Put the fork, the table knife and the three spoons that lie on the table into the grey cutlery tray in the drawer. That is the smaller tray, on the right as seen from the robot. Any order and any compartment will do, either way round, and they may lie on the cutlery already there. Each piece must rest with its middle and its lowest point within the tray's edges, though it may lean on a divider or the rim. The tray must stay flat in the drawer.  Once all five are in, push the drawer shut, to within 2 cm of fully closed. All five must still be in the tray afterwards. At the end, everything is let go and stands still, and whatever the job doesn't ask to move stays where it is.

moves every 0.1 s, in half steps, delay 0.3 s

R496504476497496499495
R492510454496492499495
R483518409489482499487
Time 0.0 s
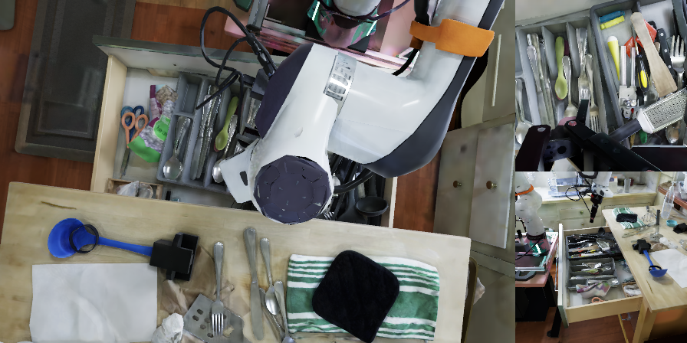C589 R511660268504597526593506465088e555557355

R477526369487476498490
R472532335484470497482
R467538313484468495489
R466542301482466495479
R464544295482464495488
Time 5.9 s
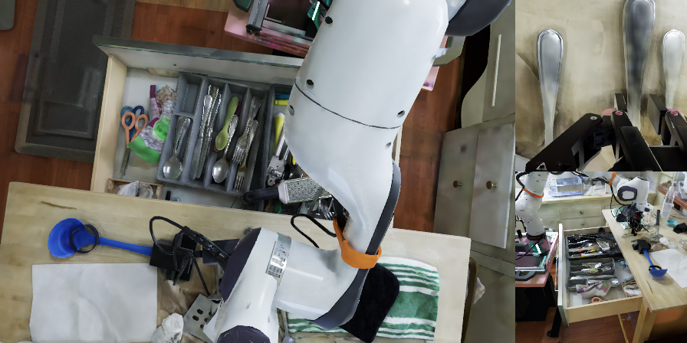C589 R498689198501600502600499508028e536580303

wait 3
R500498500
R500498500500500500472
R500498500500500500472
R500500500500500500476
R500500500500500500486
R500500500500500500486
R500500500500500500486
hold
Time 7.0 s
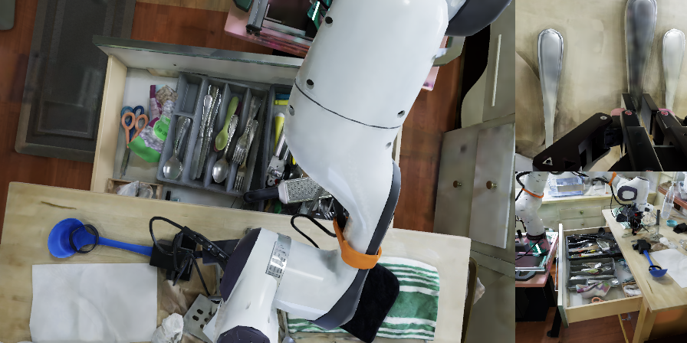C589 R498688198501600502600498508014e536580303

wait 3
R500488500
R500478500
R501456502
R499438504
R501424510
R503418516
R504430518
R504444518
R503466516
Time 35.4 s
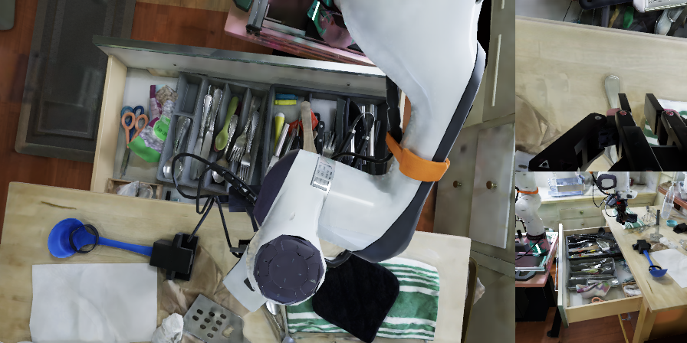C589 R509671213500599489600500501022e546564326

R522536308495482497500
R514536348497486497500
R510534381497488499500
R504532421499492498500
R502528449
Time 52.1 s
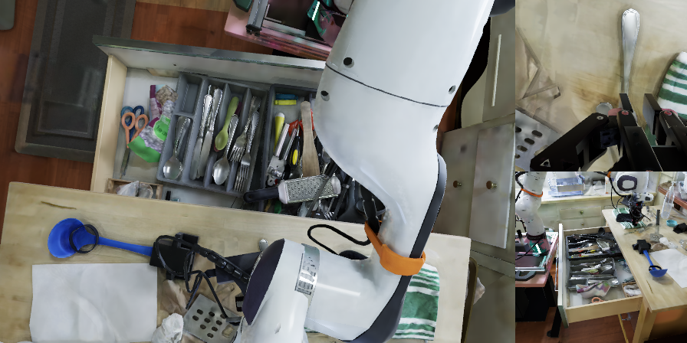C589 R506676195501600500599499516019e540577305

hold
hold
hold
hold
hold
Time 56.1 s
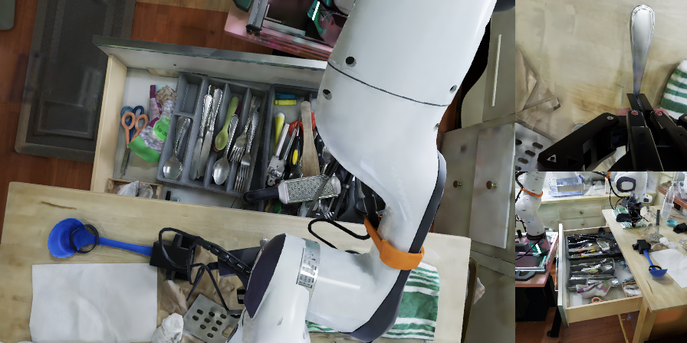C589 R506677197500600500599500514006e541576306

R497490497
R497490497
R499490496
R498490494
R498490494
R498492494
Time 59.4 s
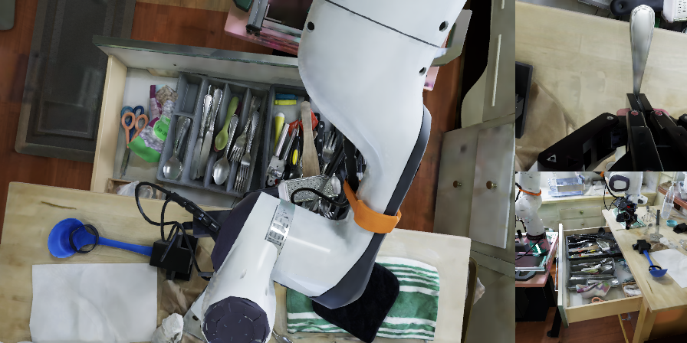C589 R492674219500600503600499502006e541568320

R460522689494526502495
R459546681492528502495
R470588655495520504495
R477622631495510504495
R493652590497502505495
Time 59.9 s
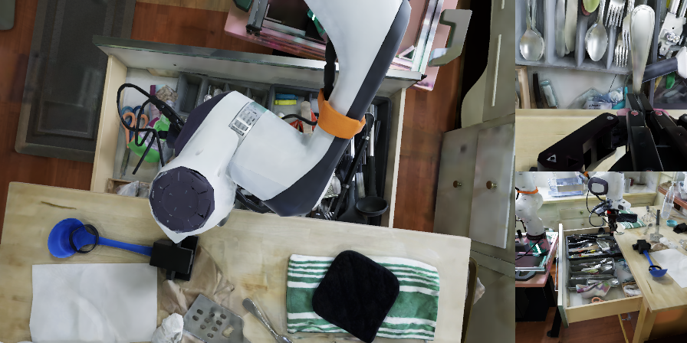C589 R481675251502600502599498484006e543561336

R502670560
R507674534
R505672517
R501648510
R499624504
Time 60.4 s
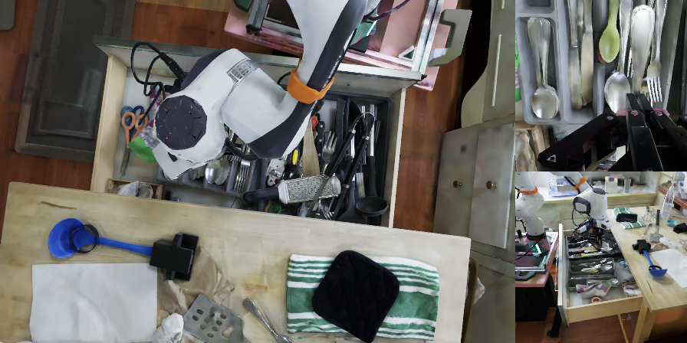C589 R477699268501600501598500480006e540562336

R499592503
R496566499
R493544498
R493530498
R495520497
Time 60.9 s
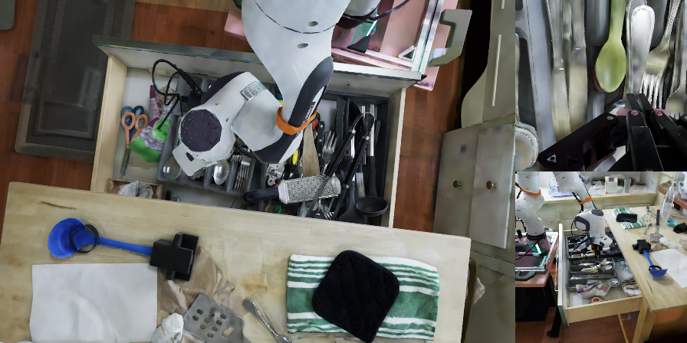C589 R478721270501600502598500481006e532568322

R496514499
R498508501
R496506501
R497502503496502501514
R497502503496502501513
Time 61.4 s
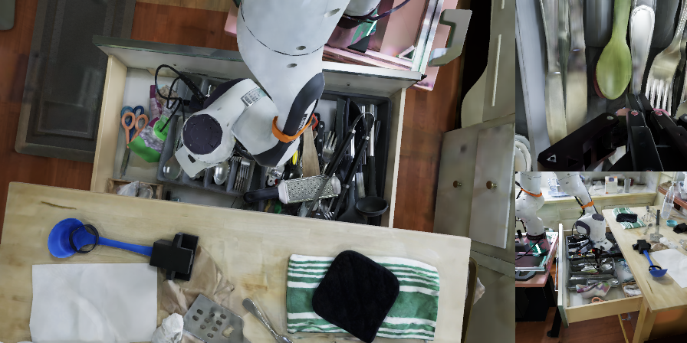C589 R478727269501600502598499481006e529572318

R499502503496502501512
R499502503497502503509
hold
R504502505
R504502507
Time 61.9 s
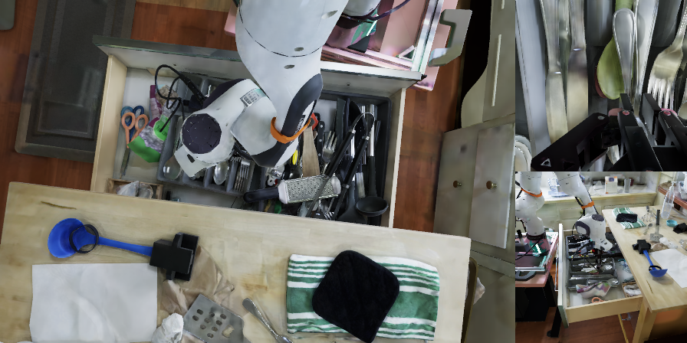C589 R477727269501600501598499480018e529572318

R506500504
R503498503
R503496501
R502496499
R502496499
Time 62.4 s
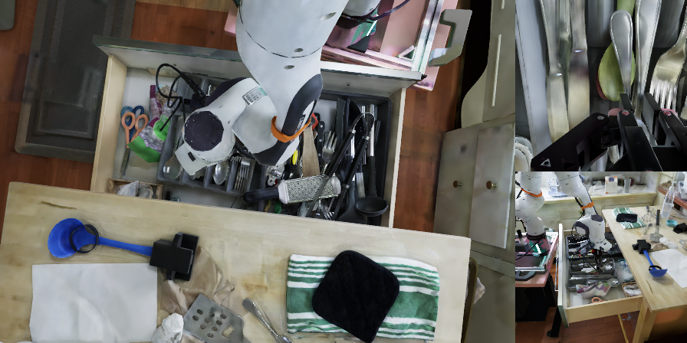C589 R477728269500600500598500480018e529572318

R502496499
R502496499
R502496499
R502496499
R502496499
R502496499
R502496499
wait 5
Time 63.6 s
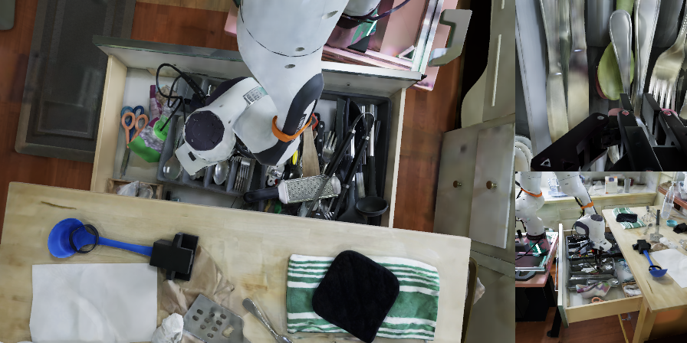C589 R478727269500600500598500480018e530571319

hold
R498476501
R498450501
R502404499
R508364499
R518328496
R527306493
R536302482
R541306472
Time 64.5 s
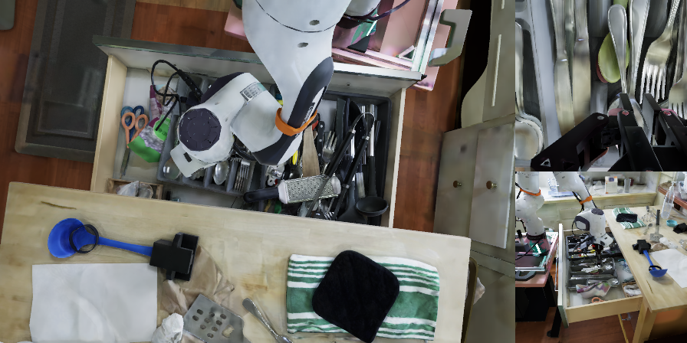C589 R477713267500600499598500479018e535566327

R541340437500488500500
R538372404500478500500
R533420366498464501500
R530460339498452501500
R528494319497446499500
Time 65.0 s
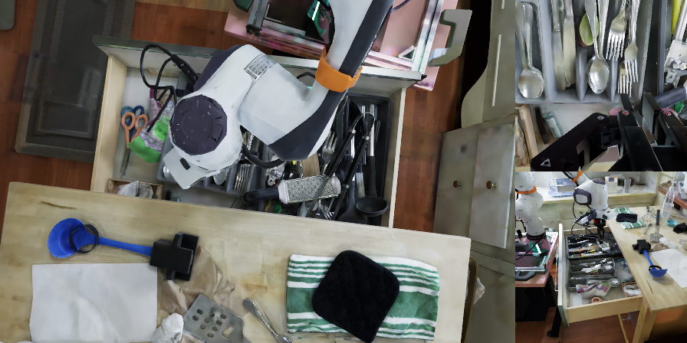C589 R486678258501600496599498484018e547559344

R522516306499444496500
R517528297499444496500
R515532291499444496500
R514532290499444496500
R518532288498446494500
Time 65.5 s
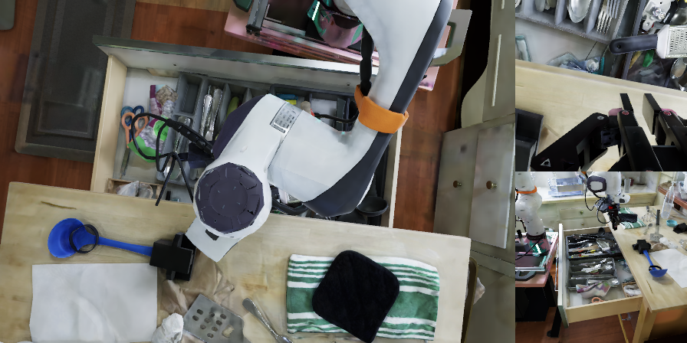C589 R496671229502600490599500514018e546562334

R518530288496446495500
R518530286496446495500
R513530305496450495500
R510530320496454495500
R502530361496464495500
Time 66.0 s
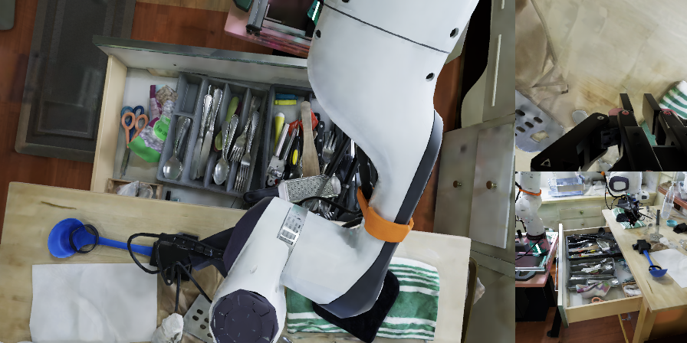C589 R502672198506599488590500543018e541571313

R493526393499474496500
R486524431499484498500
R484518457501490497500
R484516476502494499500
R485514486
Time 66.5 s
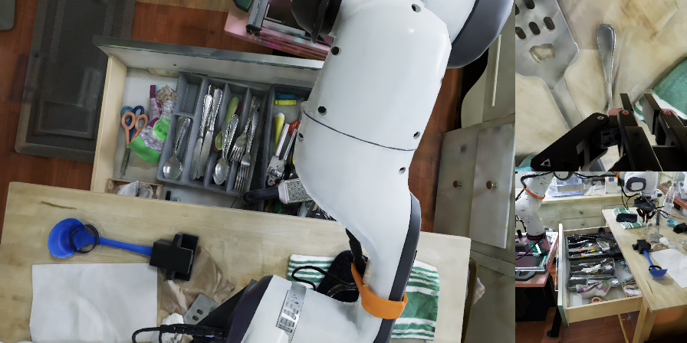C589 R507674173510598486578501562018e536587296

R486516490
R487516494
R487516492
R487510494
R488502495
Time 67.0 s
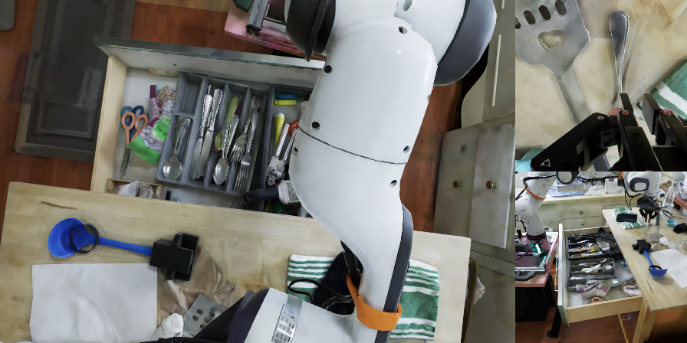C589 R507675170511598487577500564018e535592292

R491496499
R496494501
R501494502
R503498503
R503500503
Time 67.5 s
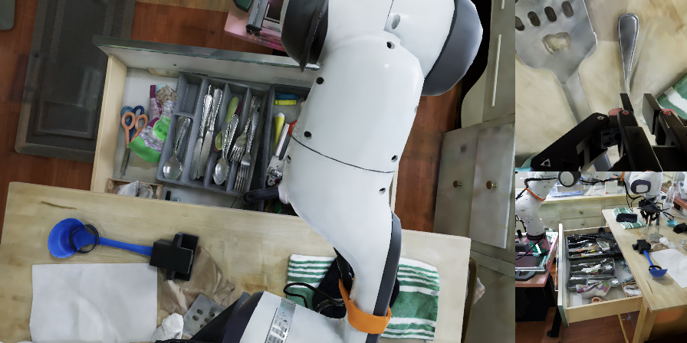C589 R505677168511598487576500565018e534595290

R502500506
R500500506
R499500504
R499500504
R501500504
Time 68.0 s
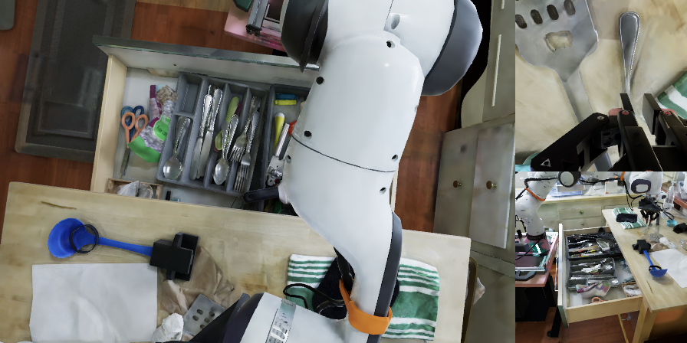C589 R505676168511599487576500565018e534595290

R501500504
R501500504
R501500504
R501500504
R501498504
R501498504
R501496502
R501496502
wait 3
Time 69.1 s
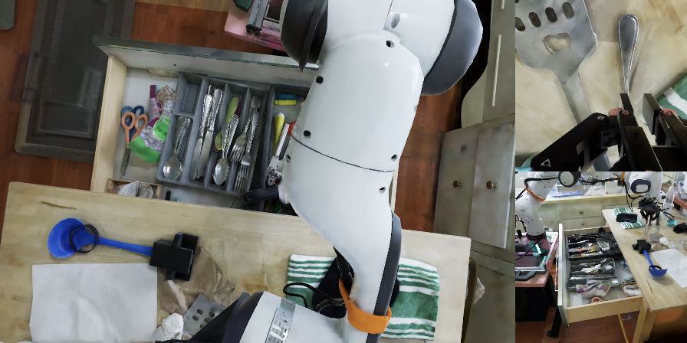C589 R505677169511599487576500565018e534595291

hold
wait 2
R500516494500496500506
R501532489498492501506
R500546487498492501500
R497558484498490501500
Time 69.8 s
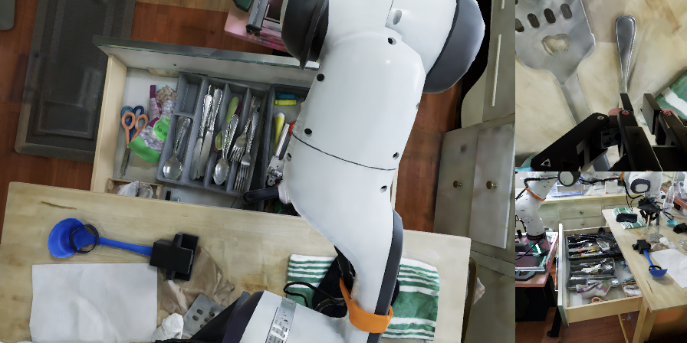C589 R505676169511599488576499565020e534595291

R495560485498492501500
R493556483497492499500
R493546483496494499500
R493534483496494499500
R495524485496496501500
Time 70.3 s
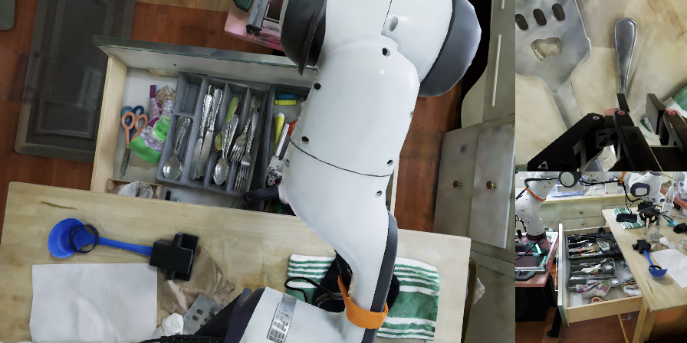C589 R506683170512599489575499566024e534596290

R497518484496496501500
R497514484496496501500
R495514485
R496512487
R496512487
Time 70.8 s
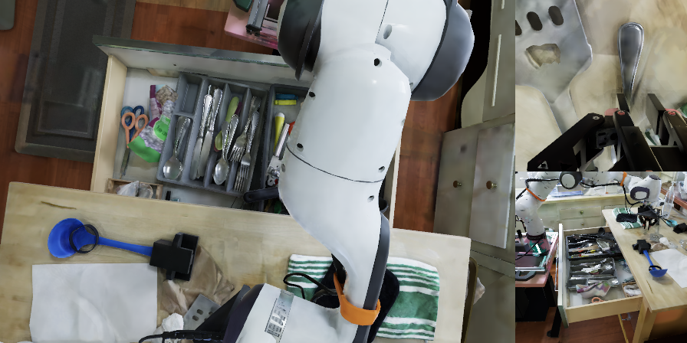C589 R506687169512599489574499567024e533597289

R496512487496496501476
R496512487496496501476
R496512489498496501479
R497510490498496501489
R498508492500498500493
R498508492499498498493
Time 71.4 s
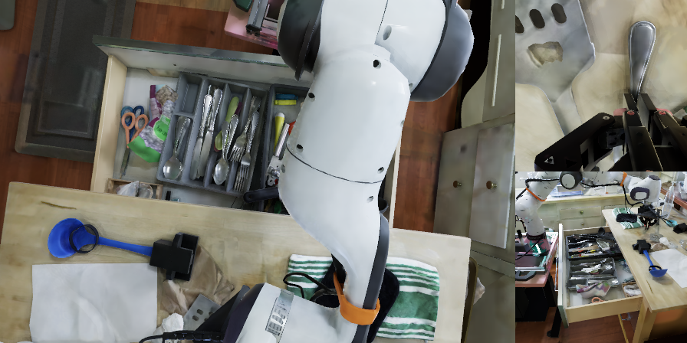C589 R506687169511599488574500568008e533598289

R498508492499500498493
R498508494
R499508496
R501508497
R502508499
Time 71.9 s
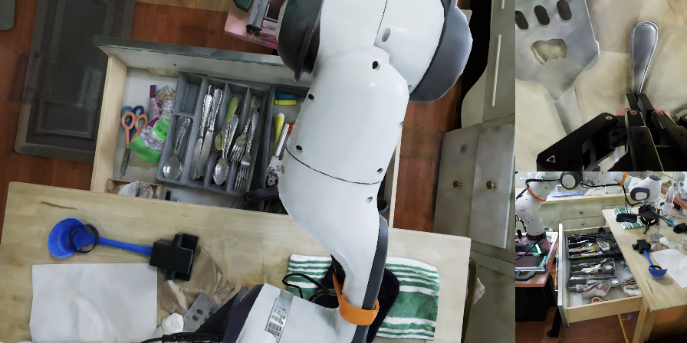C589 R505687168511599487573501568007e533598289

R503498501
R503486503
R504464505
R503442510
R504424513
